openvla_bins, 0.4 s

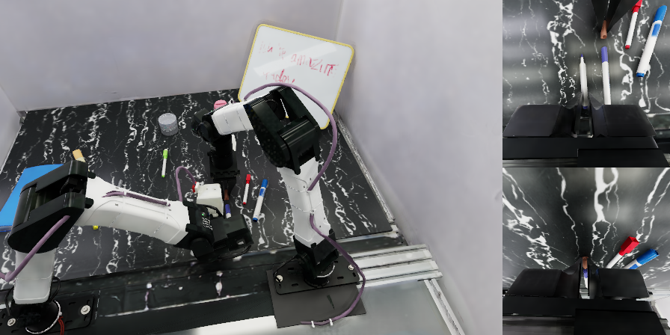R -73 64 950, 0 61 79, 99 -9 7, 11. L -99 173 845, -7 -13 99, 100 -8 6, 12. Camera 765, 0 -67 -75

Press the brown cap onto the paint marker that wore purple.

124 118 120 135 124 131 0 135 117 119 129 134 123 0
